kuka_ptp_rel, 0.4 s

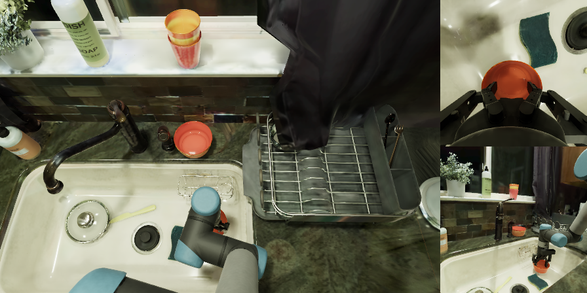R joints -197 -48 114 -156 -90 -172, 560 -33 -171, 0 0 -100, 43 90 0, 71. Camera 358 -74 823, 45 1 -89, 1 -100 -1

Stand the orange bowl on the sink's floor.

PTP_REL {A1 -0.04, A2 -0.18, A3 0.36, A4 -0.64, A5 0.12, A6 0.23}
GRIP(84.6)
